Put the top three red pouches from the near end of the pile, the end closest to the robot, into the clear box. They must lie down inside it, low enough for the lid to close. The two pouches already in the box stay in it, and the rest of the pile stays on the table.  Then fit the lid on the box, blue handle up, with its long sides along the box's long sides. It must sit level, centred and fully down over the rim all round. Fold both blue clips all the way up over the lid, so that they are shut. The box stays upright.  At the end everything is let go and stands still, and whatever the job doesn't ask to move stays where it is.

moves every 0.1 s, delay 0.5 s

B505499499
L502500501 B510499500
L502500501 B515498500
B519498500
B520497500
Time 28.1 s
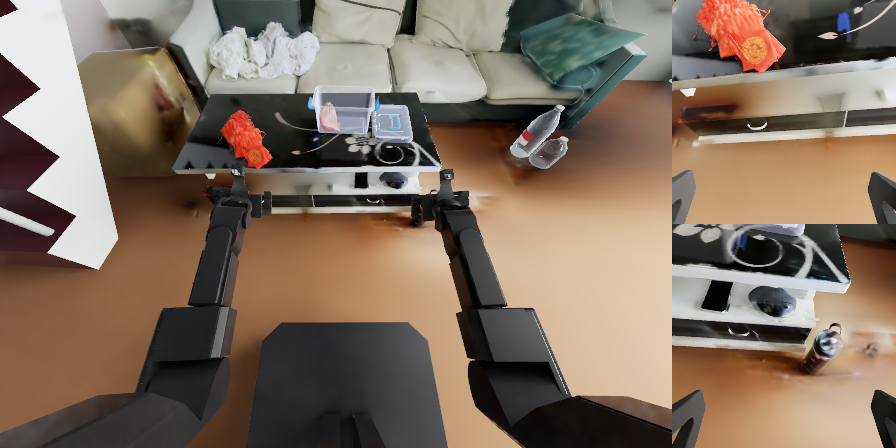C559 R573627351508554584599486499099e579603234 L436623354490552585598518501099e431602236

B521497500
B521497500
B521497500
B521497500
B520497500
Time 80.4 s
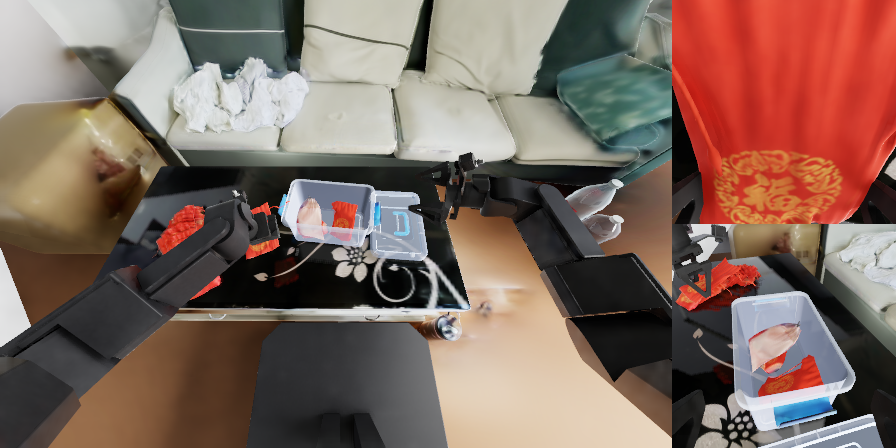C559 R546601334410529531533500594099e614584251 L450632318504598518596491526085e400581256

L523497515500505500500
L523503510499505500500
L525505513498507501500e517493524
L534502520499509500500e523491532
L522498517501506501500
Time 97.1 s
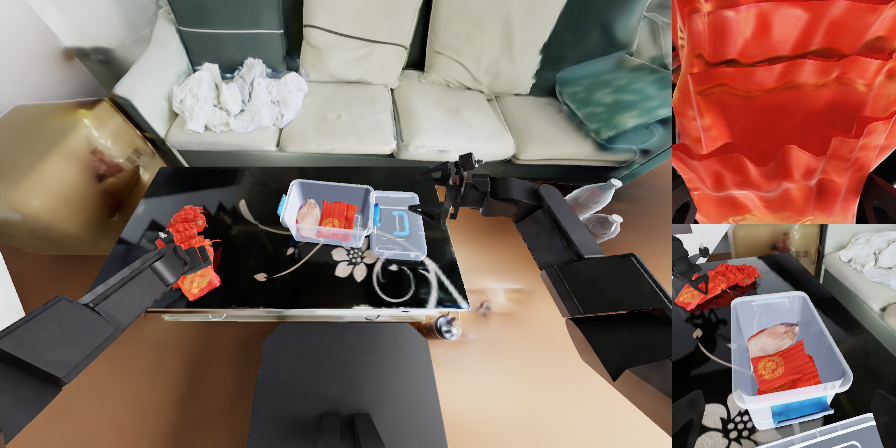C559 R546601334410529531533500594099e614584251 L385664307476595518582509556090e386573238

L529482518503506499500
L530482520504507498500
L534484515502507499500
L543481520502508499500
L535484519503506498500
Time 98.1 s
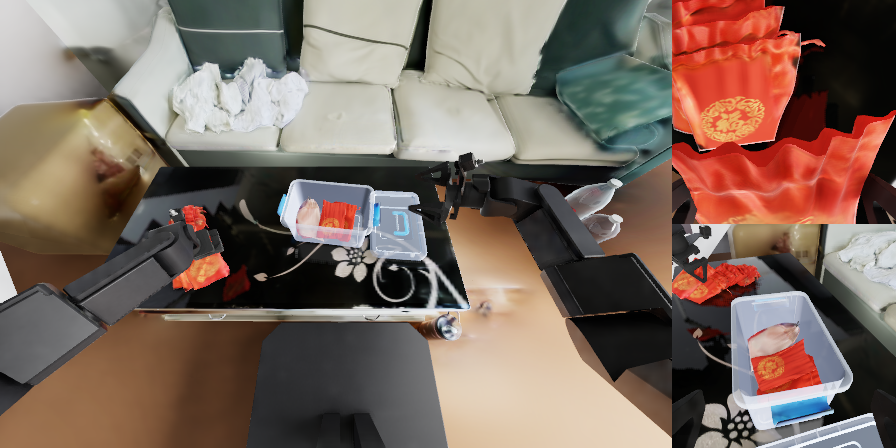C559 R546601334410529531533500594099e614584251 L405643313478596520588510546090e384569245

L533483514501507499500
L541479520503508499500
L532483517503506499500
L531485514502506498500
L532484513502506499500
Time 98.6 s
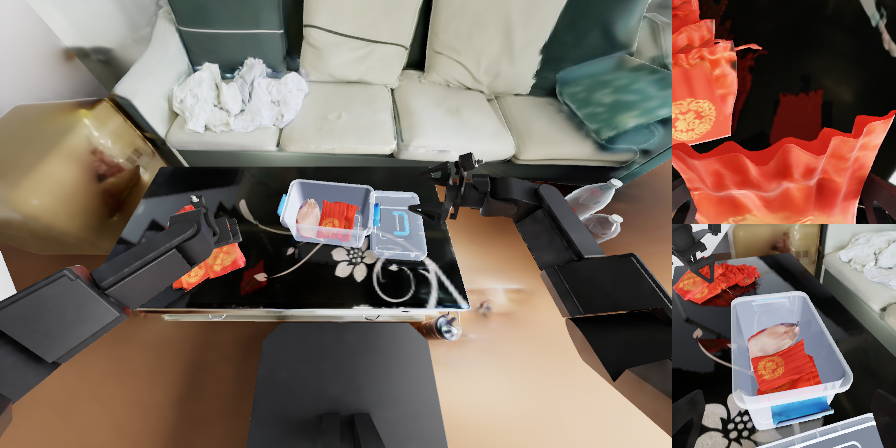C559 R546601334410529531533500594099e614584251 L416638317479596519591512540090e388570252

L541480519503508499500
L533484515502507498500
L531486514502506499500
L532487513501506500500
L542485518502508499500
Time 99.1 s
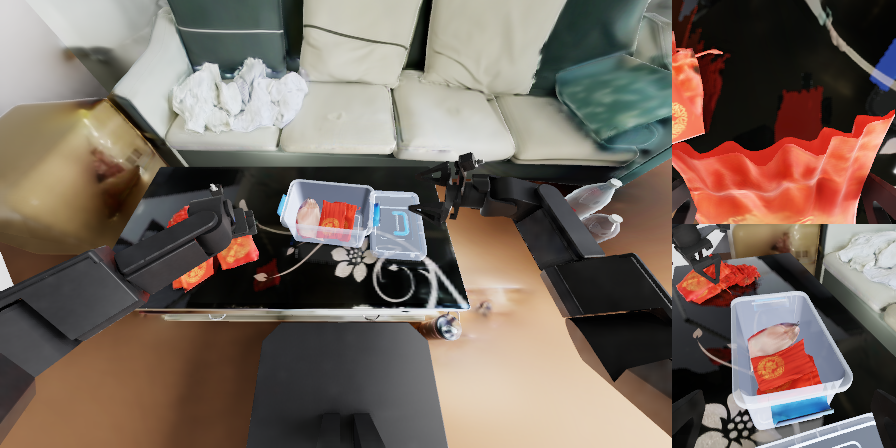C559 R546601334410529531533500594099e614584251 L429633323481596521594512533090e392570262

L529488515502506499500
L525491513501505500500e513491523
L527493514501505501500e517489527
L537489520501507500500
L529492514501505499500
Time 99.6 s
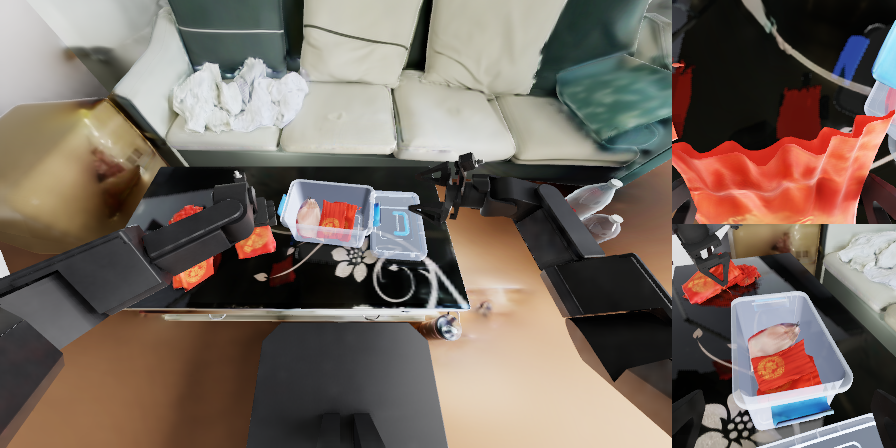C559 R546601334410529531533500594099e614584251 L445627329485596523597510522090e399569273

L525497511500504500500
L527499512500505500500
L538495518501506500500e528491527
L528494514501504499500e520488523
L524494516501505501500
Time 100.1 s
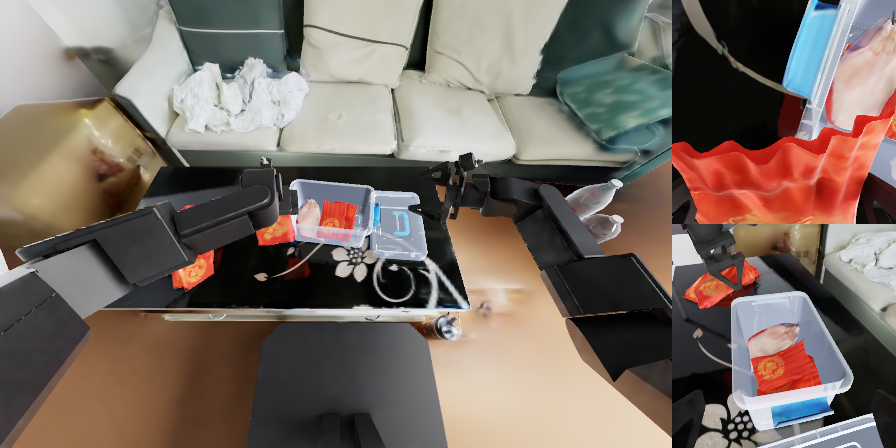C559 R546601334410529531533500594099e614584251 L458624335486596525598510515090e407567283

L527498514500505501500
L536499516500506500500
L529497511500505499500
L524497513500503500500
L526498515500504501500e525490516
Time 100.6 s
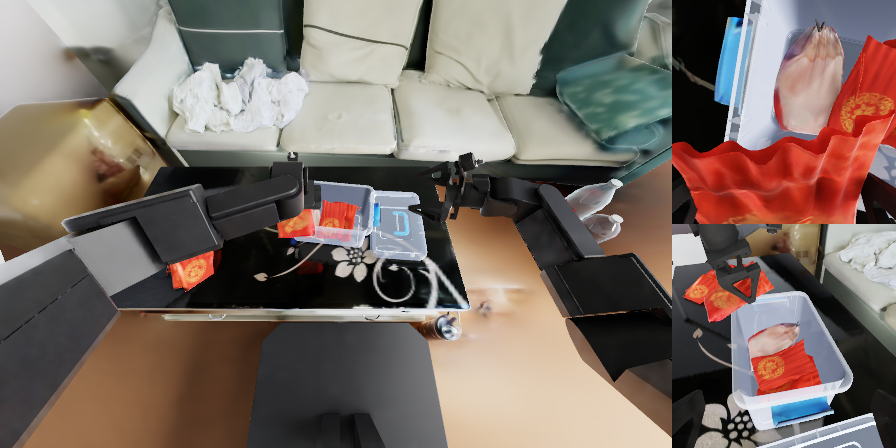C559 R546601334410529531533500594099e614584251 L472624340489596526599510507090e419565293

L534497517501505500500e531489518
L528494514502505500500
L519497511500503500500
L515500510500503501500
L517498510
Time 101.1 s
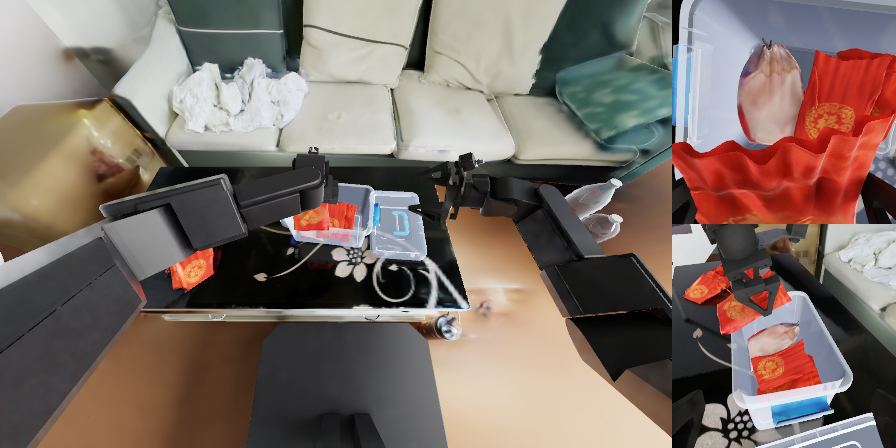C559 R546601334409529531533500595099e614584251 L485625345491597524600510499090e429564298

L517496508501503500500
L513496507
L509497506
L509496506500501500500
L510496506
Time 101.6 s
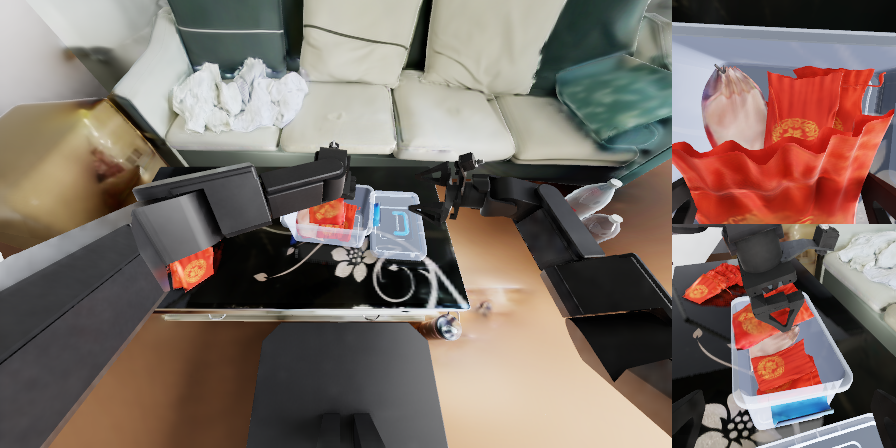C559 R546601334410529531533500594099e614584251 L495625350492596526599510492090e438562302

L509496506501502500500
L509496506
L507496504e505492505
L505496503e503492505
L502494504
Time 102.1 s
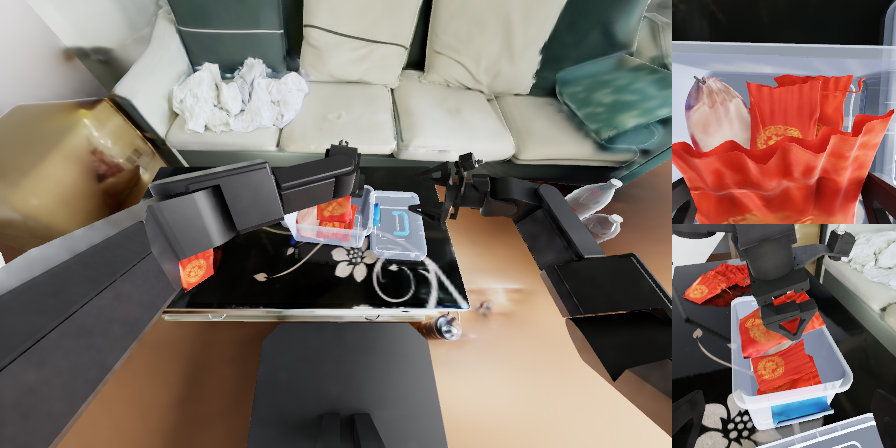C559 R546601334410529531533500594099e614584251 L501625352493596526599510490090e443562304

L502495503
L502496502
L502496502
L502497502
L502498501
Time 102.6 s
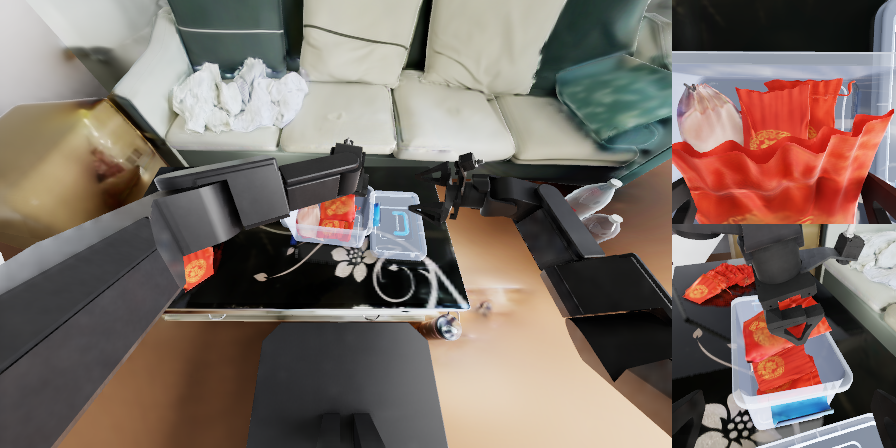C559 R546601334410529531533500594099e614584251 L503625353493596526599510488090e445560305

hold
hold
hold
hold
L502515500499501500500
L503530501499502499500
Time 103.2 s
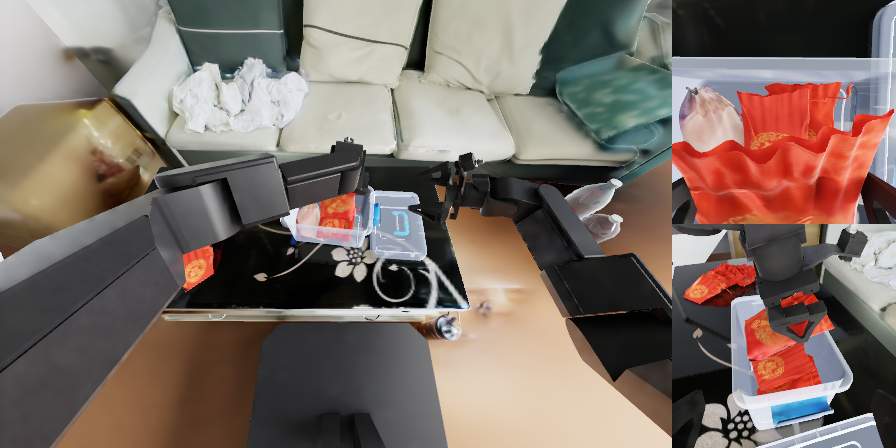C559 R546601334410529531533500594099e614584251 L503624353493596527599510488090e446560305

L501538499
L497546492496499500500
L496546492497499501500
L495541493497498501500
L496529493497498500500
L495525493497498500500
L496524495
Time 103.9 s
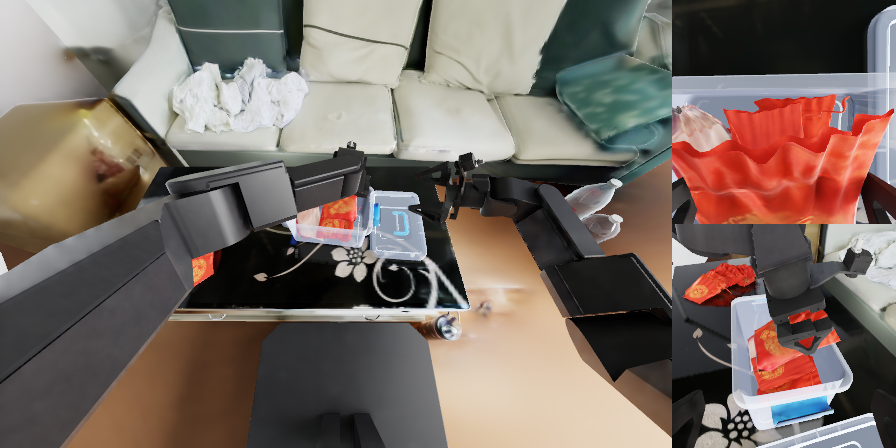C559 R546601334410529531533500594099e614584251 L505634356495596529598510484090e449563304

L497525493498498501500
L498523490498498501500
L498520491
L497518492
L496517493497499500500
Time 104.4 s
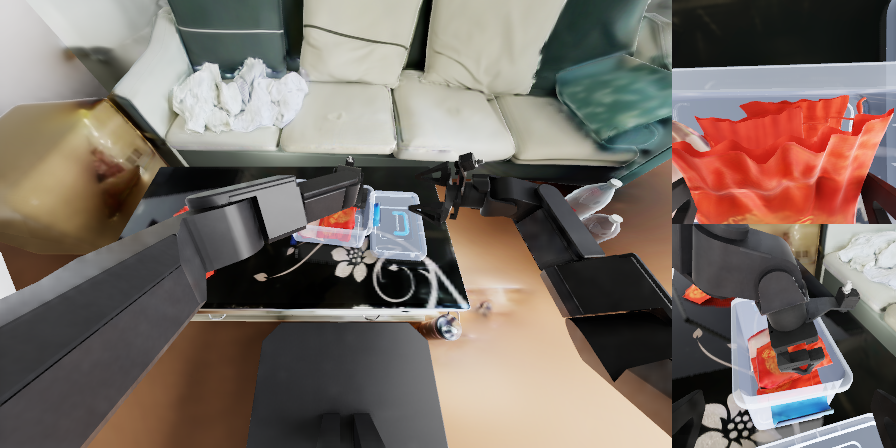C559 R546601334410529531533500594099e614584251 L505644356495596528598510484090e453568301

L497517492497499500500
L498516492
L499516491
L499513491498499499514
L498510491498499499510
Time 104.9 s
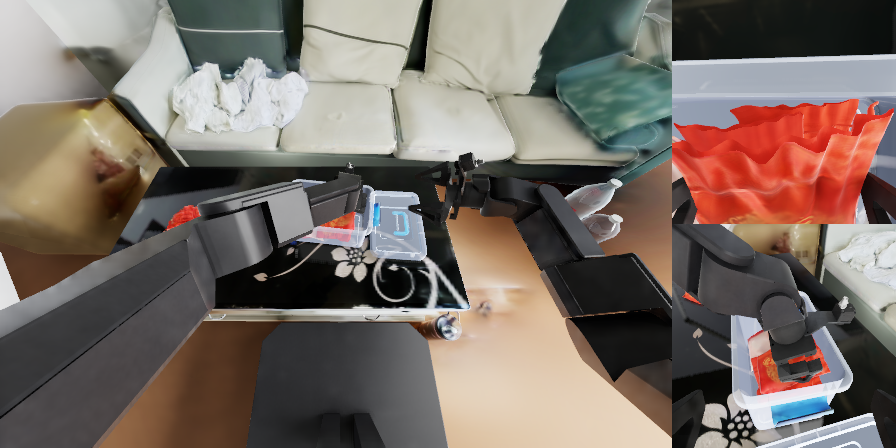C559 R546601334410529531533500594099e614584251 L504650356494596528598511484090e457570300

L497509491498499500507
L497509491
L498508492
L498509492
L498507494
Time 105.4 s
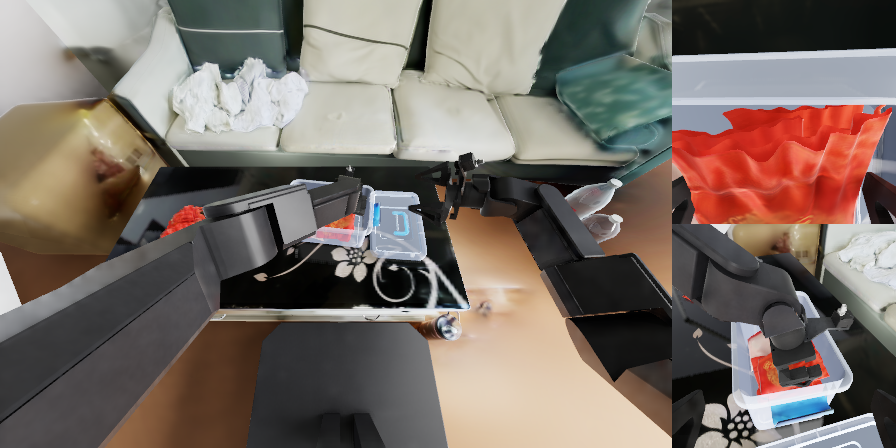C559 R546601334410529531533500594099e614584251 L505653356494596528598511485098e458571299

L497503497
L498501500
hold
hold
L498500500
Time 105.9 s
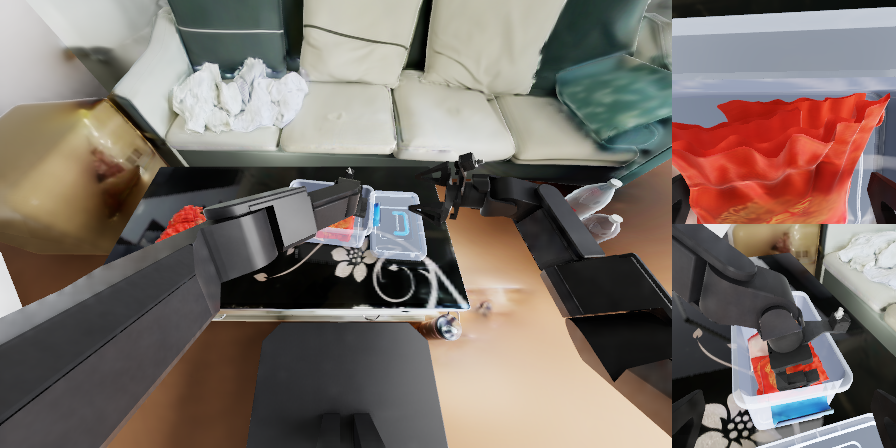C559 R546601334410529531533500594099e614584251 L505655354494596527598510485098e458572298

R508508501497507498495 L498488500
R516516503493513496495 L500476500
R517519497493513496493 L503463503
R514518495494511496500 L503455507503502499500
R511513497495510496500 L504449512504503499500
R506506497497505498500 L505464511504503499500
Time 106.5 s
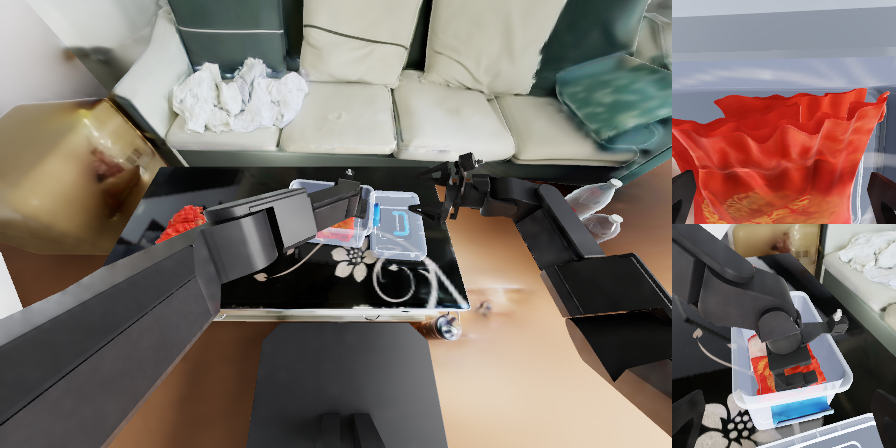C559 R547602336411531535537501593097e614584249 L504655353493597525598511486098e457571299

R506507497497505499495 L502467505506504498500
R511511499495509497495 L497464497506505498500
R512514497494510497500 L495457496506506498500
R512516496493511497495 L493457492511508495500
R514516499493513496495 L494461485515512492500e455502487
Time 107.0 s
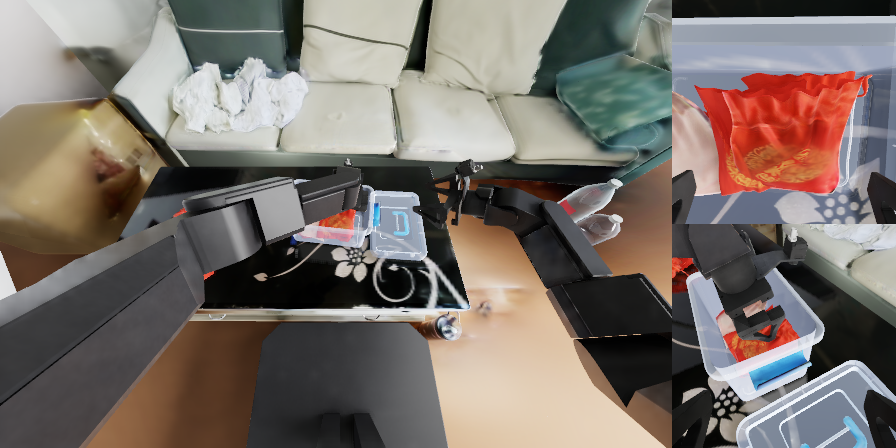C559 R554610336421540547554507584090e615586243 L504640353494597523599509487098e449568301

R509511498496509498500 L494475482509510494500e464506486
R507512497495509498495 L493485474507508493500
R511518499493513496495 L494479473512511492500
R506512497495508498500 L494483477508509494500
R505513496495508498495 L489484479508507495500
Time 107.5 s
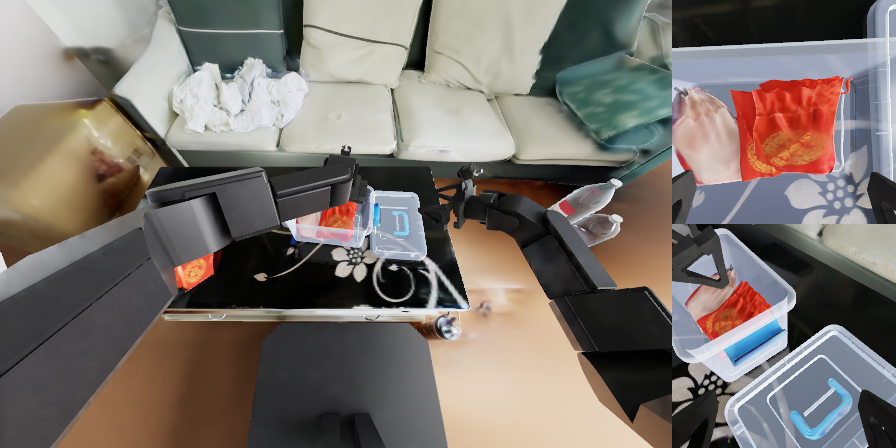C559 R561616337434551555568510572082e614587238 L501626351500594535598507481098e439564301

R512516500494513496495 L493477478512510492500
R506512497496509498500 L494484477507508494500
R505514495494509499500 L487486477508507495500
R513517499493513496500 L492477477513510492500
R506511499496508498500 L491484477507507495500
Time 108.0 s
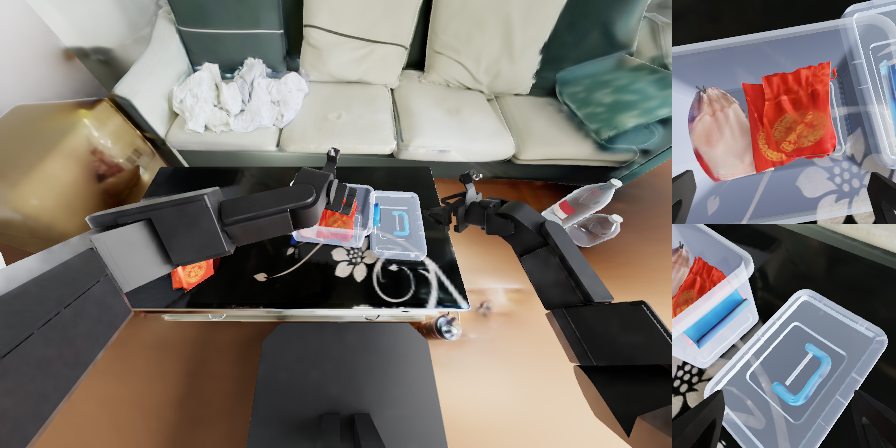C559 R568623338449561561582512556074e612589234 L495618342514585550595502469098e419567291

R506514497495508498491 L487485477507507496500
R513519498492513496491 L493476477513511492500
R506514498495509498495 L489484477507507495500
R507514499495509498496 L485487478506505496500
R515520499492514496495 L493475477513510492500e472492469
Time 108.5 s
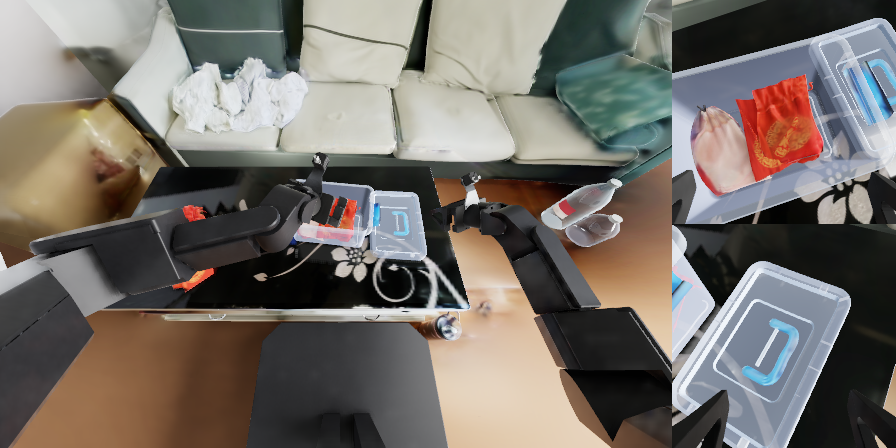C559 R575630339465570563592511539070e608592233 L489611331530575559590499456098e406567282

R508516499495510499500 L490484478508507495500e476493473
R508516500495509499495 L484489478506505496500
R516518501492513496495 L491477476512509492500
R510514503494510498500 L488485478507506496500
R506514507497508499500 L492496490
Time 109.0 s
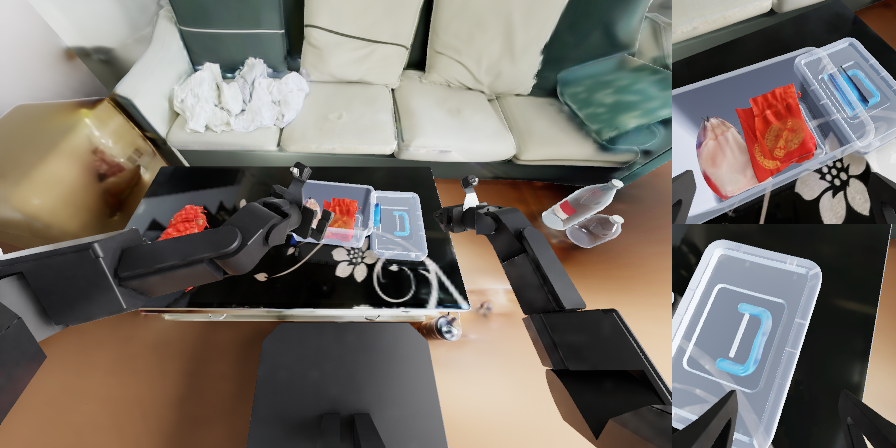C559 R581635339481577561597507521058e605595233 L487603324545560566583498444098e395565272

R510517508497510497500 L505493498
R508522506495509498500 L506493499
R503520505497505500500 L507493498
R501515507 L506493499
R499513505 L506494498
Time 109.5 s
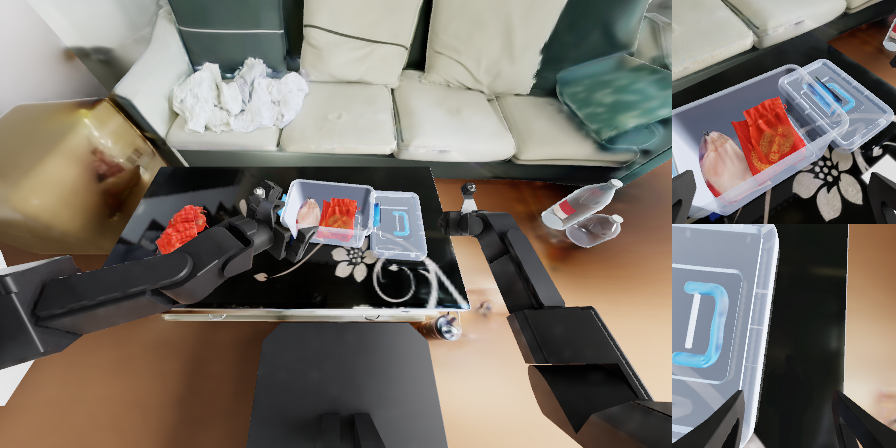C559 R587644338497584554600502503052e600597234 L480598315555549568577500437098e383559260

R497511505 L503496499
R496509505 L501498500
R496508505 L501500500
R496507505
R496508505
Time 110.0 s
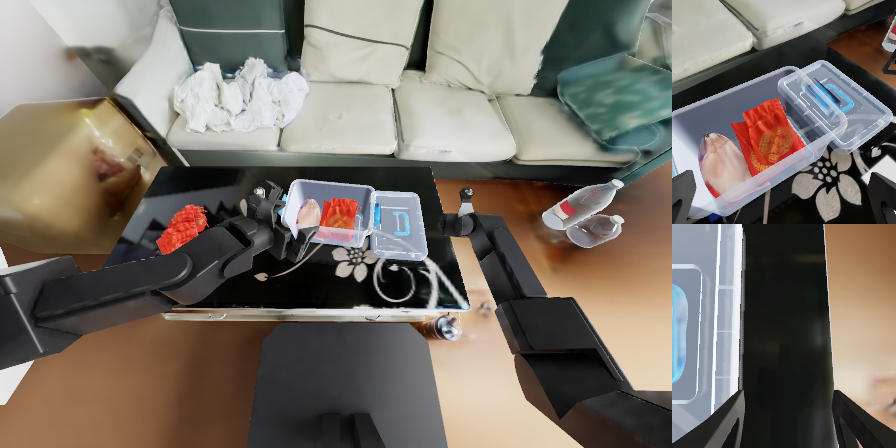C559 R591653339503586550600500493052e597598238 L481597314557548567577500436098e383559260

R496506505
R496503504
R495500504
R495499505
R495499505
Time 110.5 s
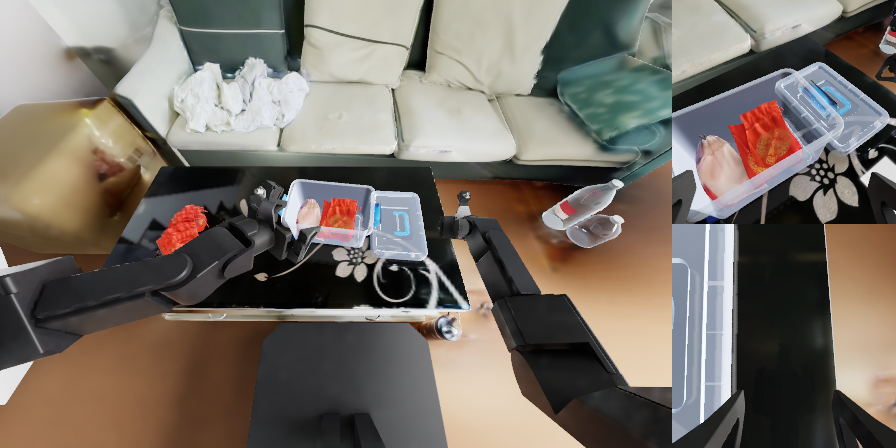C559 R591657339504586550600500493052e596598239 L482597314557547567576500435098e384559260

R496499504
R499499502
hold
hold
B501504500
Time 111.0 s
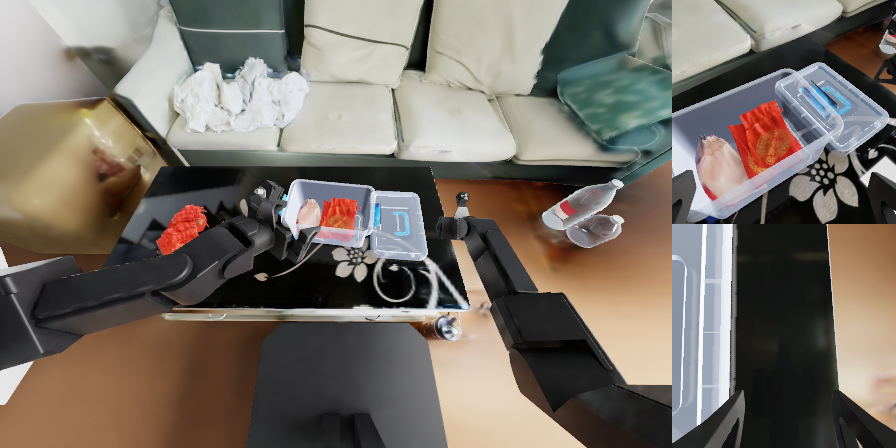C559 R591657340503586550600500493052e596599240 L482597314557547567576500435098e384559260

B502509500
B503513500
B503517500
B504519500
B504519500
B504519500
B504519500
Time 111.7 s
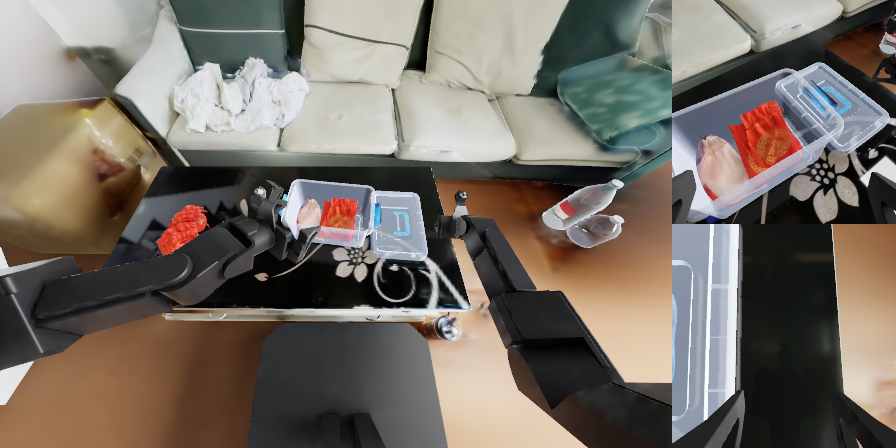C559 R590657341503586550600501493052e594599241 L481597314557547567576500435098e383559260

B504519500
B504519500
B504519500
B504519500
B504519500
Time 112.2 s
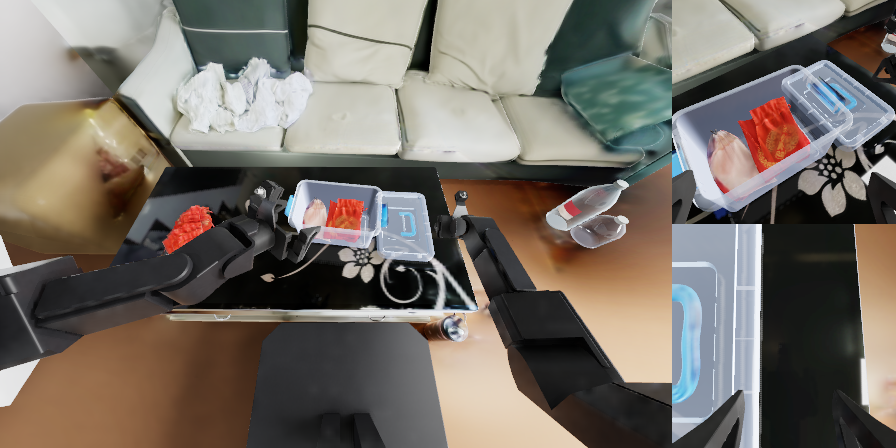C559 R588659343503586550600501494052e593600243 L479599316557547568577500436098e381561261

B504515500
B503510500
B502505500
hold
hold
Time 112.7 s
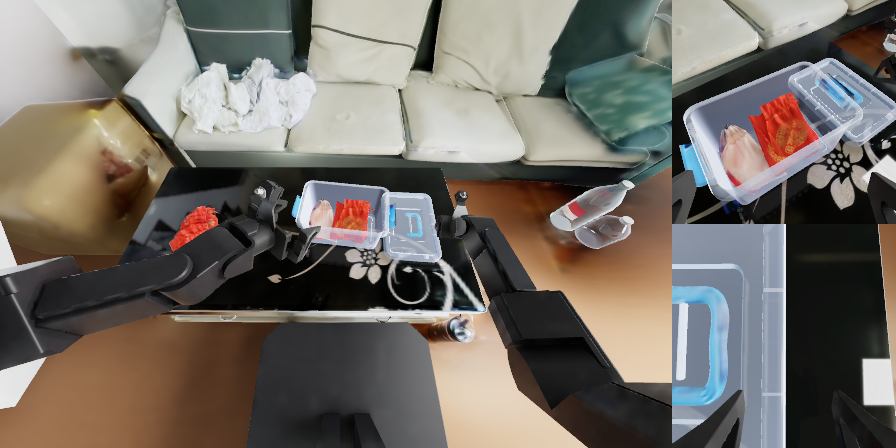C560 R590660339503586550600501493052e595602239 L481600313557547567576500435098e384562259

hold
R501510499499501499492
R502517499499500499492
R500521498498500500495
R500516497
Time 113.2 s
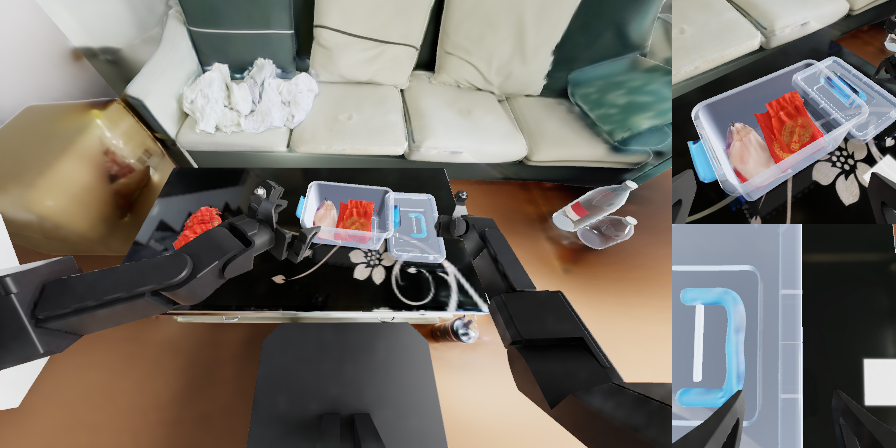C560 R589659341503586550600501493052e594600241 L480598314557547567577500436098e383561260

R500512498
R499510499
R499510499
R498510499
R498510499
R499506500
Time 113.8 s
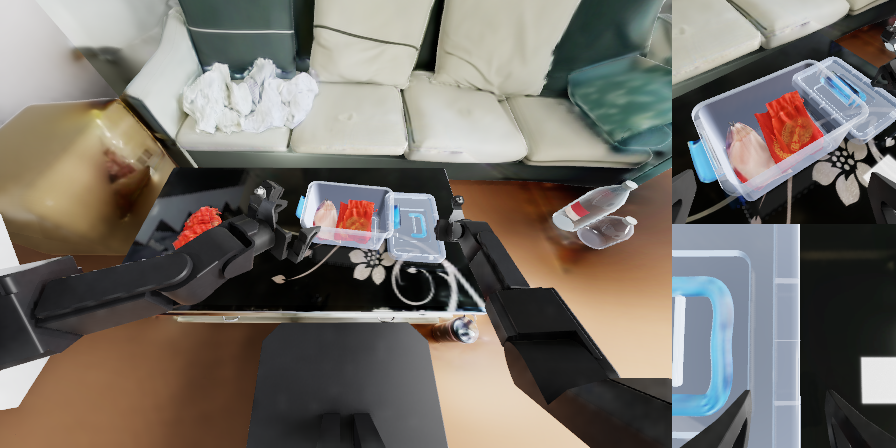C560 R590665341504587550600499493043e593600243 L480598314557547567577500436098e383560260

R499506499
R499506500
R499505499499500500460
R499503499499500500460
R499501500500500500471
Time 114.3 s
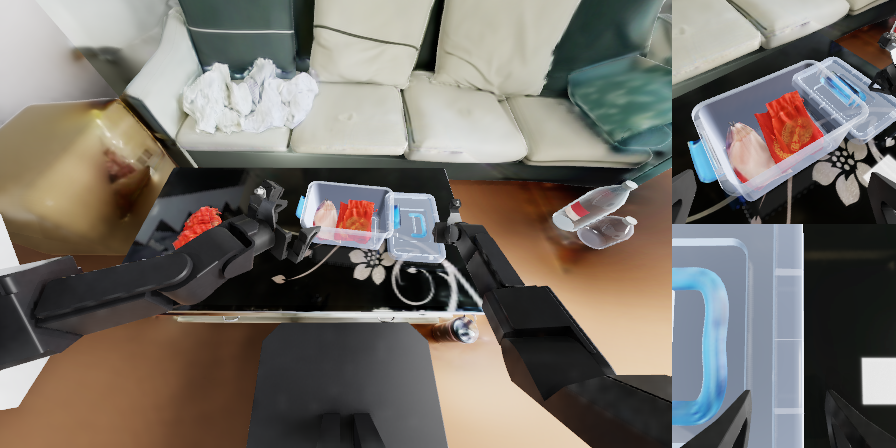C560 R590669341504587549600499493043e593600244 L480598314557547567577500436098e383560260

R499500500500500500476
R499501500500500501476
R499500500500500500476
hold
hold
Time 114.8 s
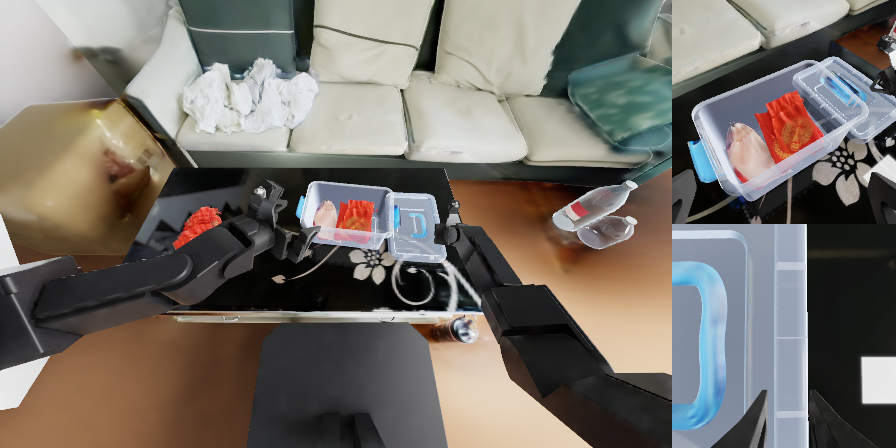C560 R590670341504587549600499493024e592600245 L480598314557547567577500436098e383560260

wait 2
R509494499
R520488497
R530481496
R539475496
R530460496
R515449494
R503439499
R504433503504500500490
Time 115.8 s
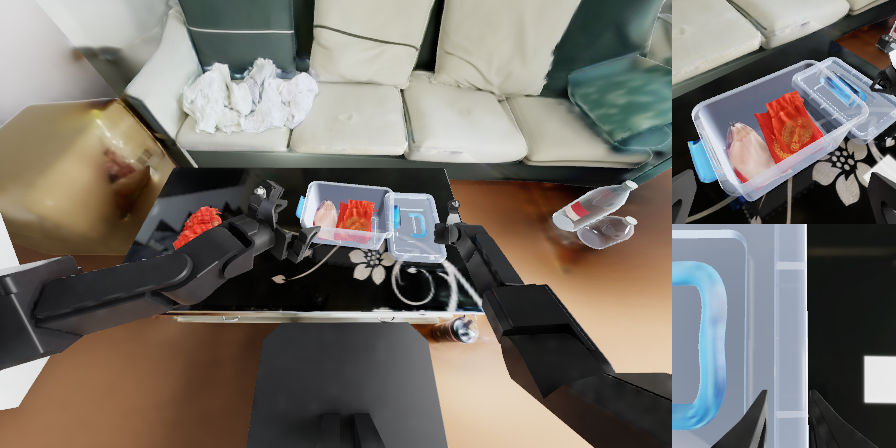C560 R592668341502587548600500495024e594600244 L480598314557547567577500436098e383560260

R500434504504497499490
R496437504504494498490
R481450508503488500490
R472461512503483500490
R468473517503481499490
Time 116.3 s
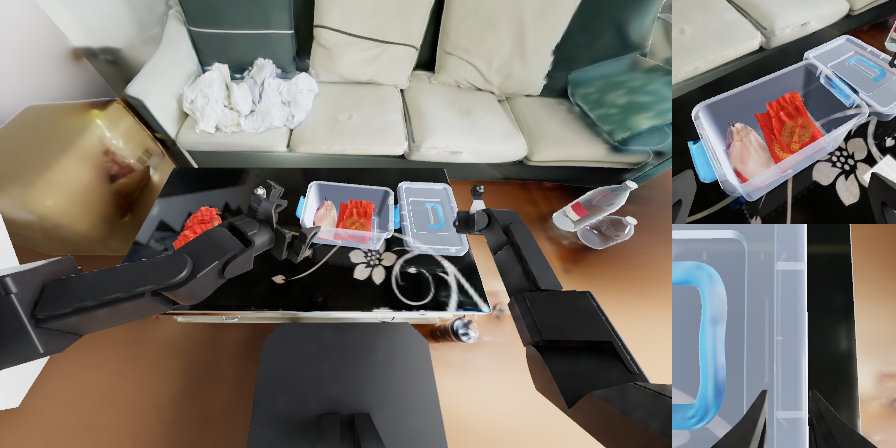C560 R597646340502588547600501494024e601597240 L480598314557547567577500436098e383560260

R468481518504481499490
R482490510502489499490
R484496509500489499490
R477499510500485499490
R484498510500490499490
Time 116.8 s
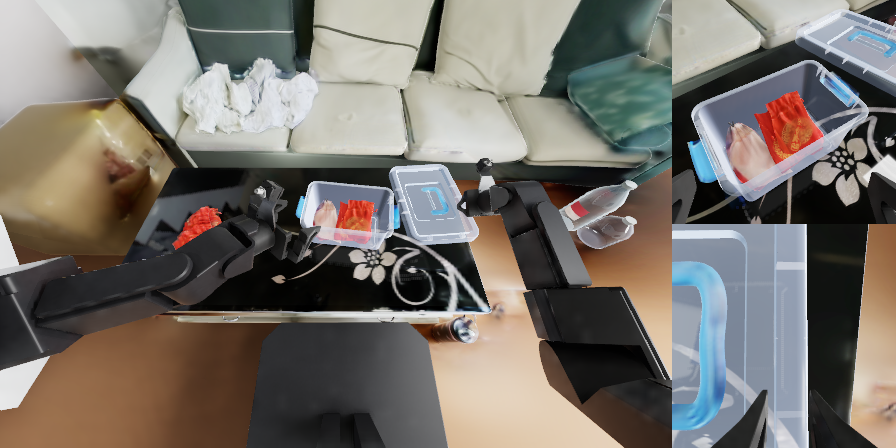C560 R588628343493588547599501513024e604594242 L480598314557547567577500436098e383560260

R484497510501490500490
R476500510500485501490e503490521
R483500509500489500490e503490518
R484499511500489499490
R477500510500485499490
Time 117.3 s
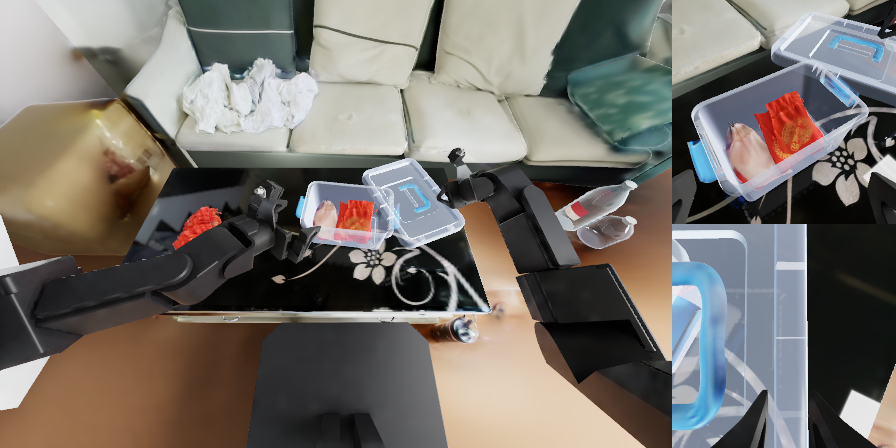C560 R573625348481587545592500539024e604592251 L480598314557547567577500436098e383560260

R484499510500490500490
R482498511500490501490
R473501510499485500490
R479500510499490500490
R478498511500490501490
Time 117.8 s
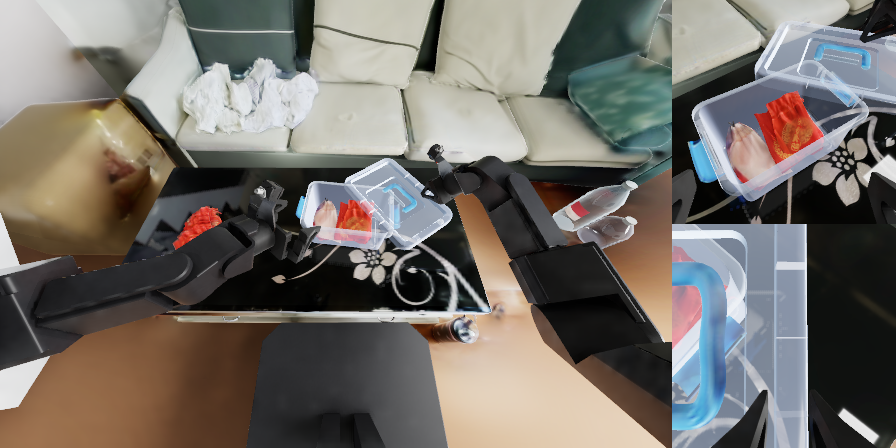C560 R562626352471587539579499561024e603589260 L480598314557547567577500436098e383560260

R475501510500485501490
R481501509499490500490
R479499511500490500490
R475502510500485500490
R482502510499490499490
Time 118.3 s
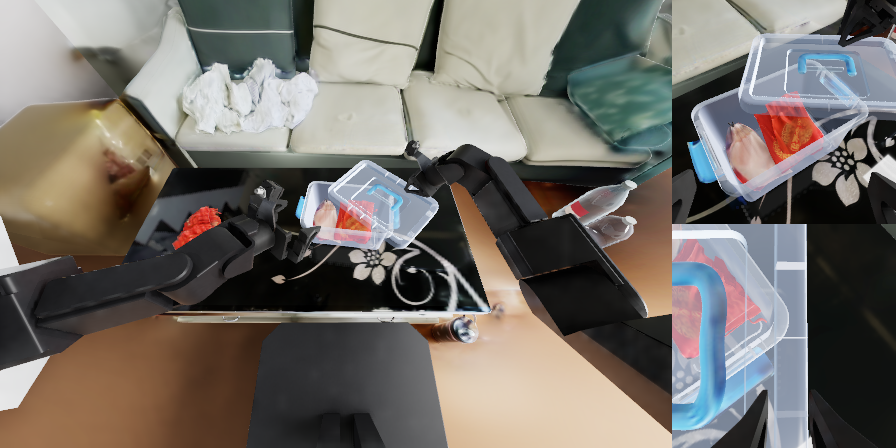C560 R550625356463587532565499576024e600584271 L480598314557547567577500436098e383560260

R480499512499490500490
R478502509499486500490
R483502510498491499490
R484499509499492500490
R486503506500491500490
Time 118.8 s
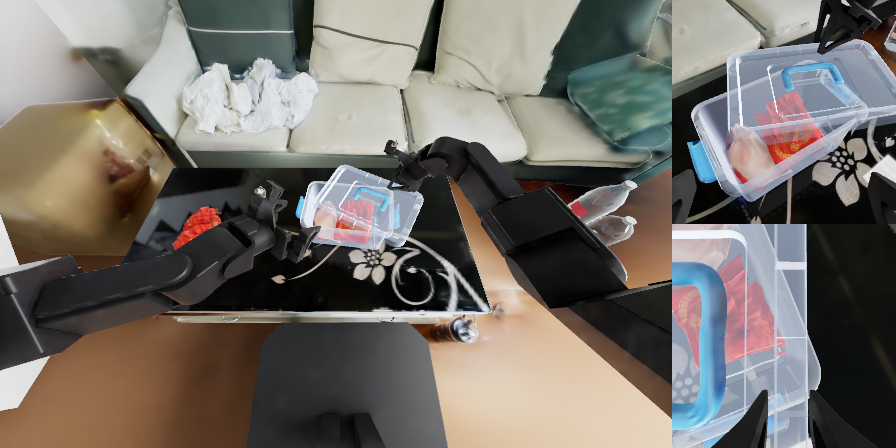C560 R537626361456587522546500589024e594579283 L480598314557547567577500436098e383560260

R487503507499492499490
R487500507499493500490
R495499506499497500490
R499503504499498499490
R499506501500497500490
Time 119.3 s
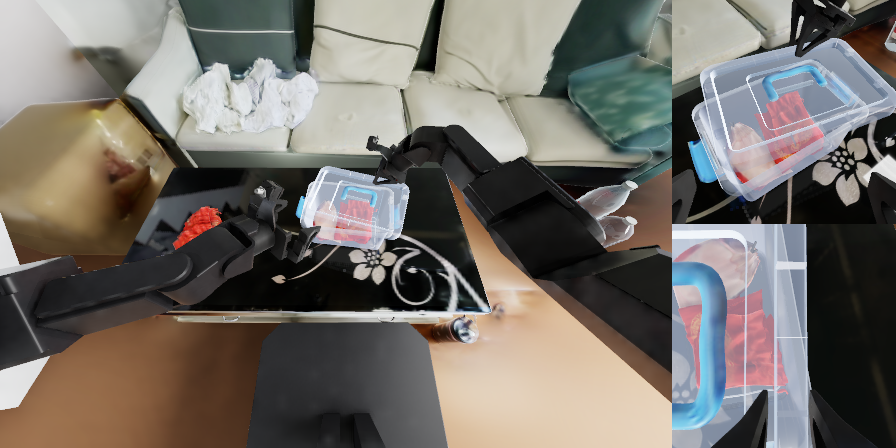C560 R527627364452587513527500596024e586572293 L480598314557547567577500436098e383560260

R496506502499497499490
R495502503500497500490
R496501504500498500490
R498503503499498500490
R499504502
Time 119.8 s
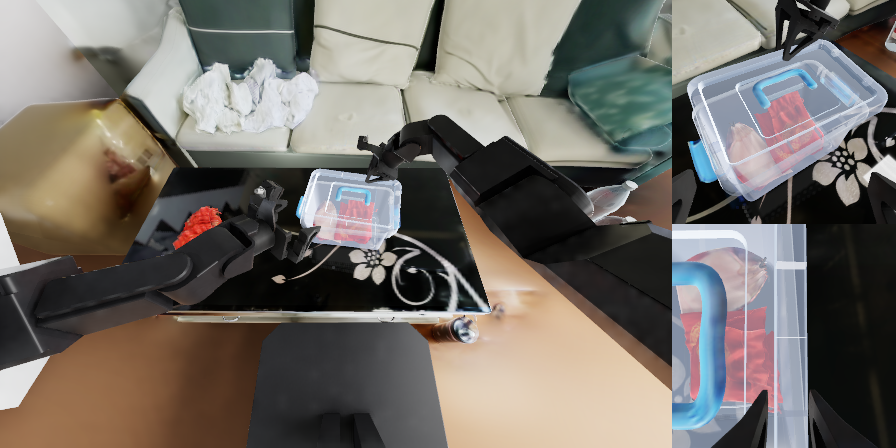C560 R522628366451587509518500598024e580565300 L480598314557547567577500436098e383560260

R501501502
R502499502
R503499501
R503498501
R502498502
